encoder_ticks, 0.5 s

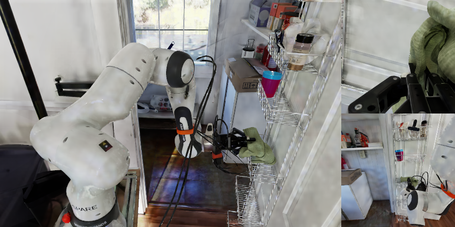R joints 55 59 -5 -106 -117 92 65, 600 343 55, 97 -19 16, 10 -26 -96, 13. Camera 179 -369 669, 6 84 -54, 100 -7 1
2671,2715,1988,844,720,3097,2790,13

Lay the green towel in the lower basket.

2662,2710,1994,842,716,3104,2797,1
